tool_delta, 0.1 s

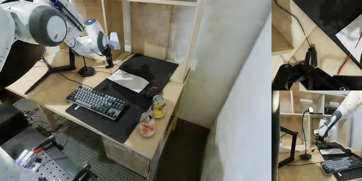R -176 529 974, 20 89 41, 21 37 -90, 88. Camera 629, -1 64 77, 100 1 0

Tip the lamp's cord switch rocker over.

R488474532504504488500
